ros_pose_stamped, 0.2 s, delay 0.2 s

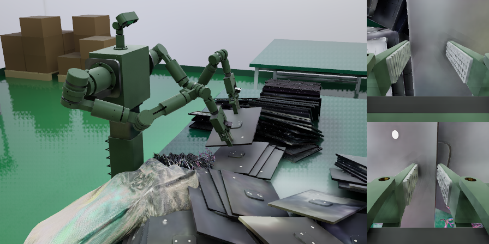R 562 74 117, 27 46 -85, 8 -89 -45, 29. L 522 405 179, 26 10 -96, 1 -100 -10, 54. Camera 944 -1676 871, -32 88 -34, 94 34 0
right_pose: {position: {x: 0.5625, y: 0.0737, z: 0.1168}, orientation: {x: -0.961, y: -0.008, z: -0.144, w: 0.238}}
right_gripper: {position: 0.0292}
left_pose: {position: {x: 0.5216, y: 0.4052, z: 0.1793}, orientation: {x: -0.990, y: 0.001, z: -0.130, w: 0.050}}
left_gripper: {position: 0.0538}

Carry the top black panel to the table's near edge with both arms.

right_pose: {position: {x: 0.5366, y: 0.0751, z: 0.1240}, orientation: {x: -0.964, y: -0.006, z: -0.130, w: 0.230}}
right_gripper: {position: 0.0276}
left_pose: {position: {x: 0.5007, y: 0.4025, z: 0.1752}, orientation: {x: -0.993, y: 0.005, z: -0.115, w: 0.032}}
left_gripper: {position: 0.0518}
